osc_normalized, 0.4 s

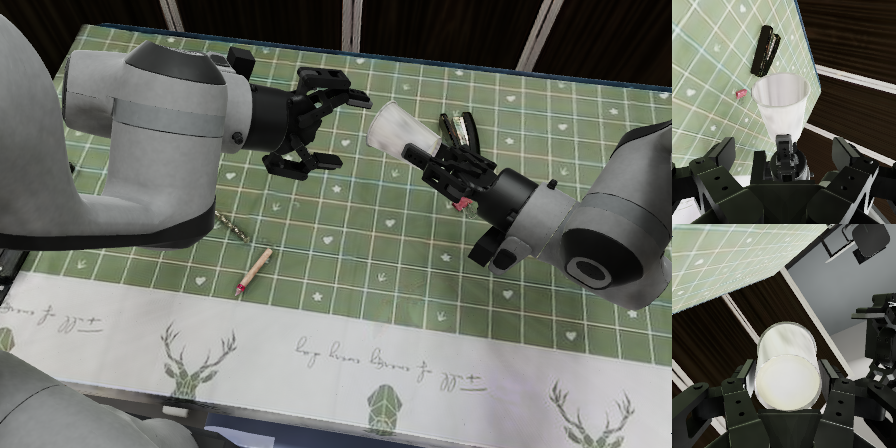R 464 -30 186, 45 89 -2, -73 38 57, 54. L 433 67 240, 39 -77 -51, 47 -31 83, 85. Camera 6 -5 812, 45 10 -89, 20 -98 0

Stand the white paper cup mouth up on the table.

[0.006, -0.003, 0.003, -0.003, 0.004, 0.003, -0.27, 0.003, -0.014, 0.001, -0.021, 0.020, 0.019, -1.00]
